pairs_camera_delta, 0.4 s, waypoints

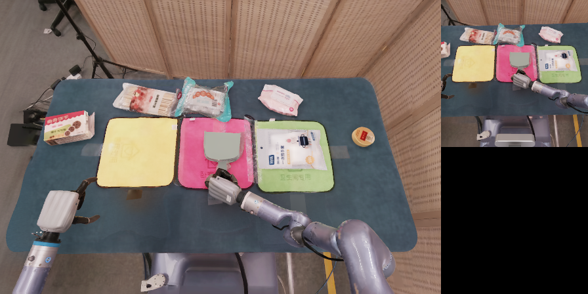R 5 107 826, 0 -5 100, -100 -2 0, 62, tips -40 81 125, -54 135 136, -59 80 103, -62 71 73, -74 69 56. L -384 156 691, 50 -10 86, -3 -99 -10, 103, tips 4 56 144, 13 150 149, 30 78 108, 41 74 87, 54 72 71. Camera 829, 1 -36 -93

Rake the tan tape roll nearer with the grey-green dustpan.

R: position x=-1 y=+1 z=+4 rotation rx=+0.1 ry=-0.1 rz=+0.1 grip=-62 thumb thumb_x=+5 thumb_y=+11 thumb_z=-11 index index_x=+0 index_y=-15 index_z=-2
